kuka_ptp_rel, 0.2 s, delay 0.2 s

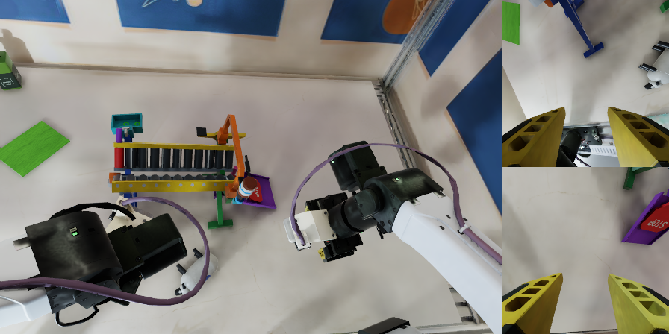R joints 15 71 51 -59 -8 -87, 221 -227 95, 13 17 -98, 96 21 17, 60. L joints -61 77 62 -76 -23 -39, 160 152 135, 33 20 -92, -32 -90 -31, 54. Camera -1 -2 699, 53 -14 -84, -8 -99 12

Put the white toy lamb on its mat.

R: PTP_REL {A1 -2.38, A2 3.47, A3 2.41, A4 0.75, A5 -1.15, A6 3.38}
L: PTP_REL {A1 -3.15, A2 7.26, A3 4.91, A4 -0.64, A5 0.53, A6 1.68}
L: GRIP(54.9)
